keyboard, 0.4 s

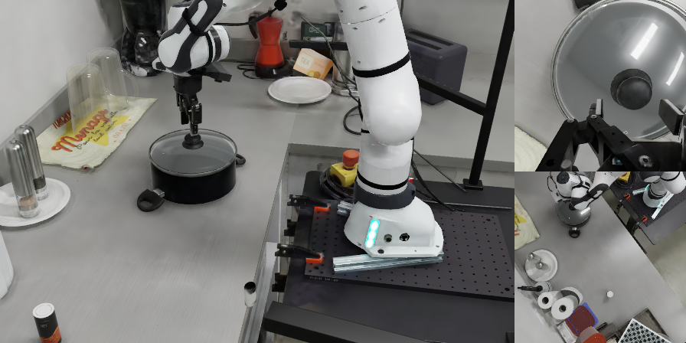R -186 771 1452, -2 100 0, 43 1 -90, 65. Camera 947, 0 53 85, 100 0 0

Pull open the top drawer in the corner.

> a1 r3
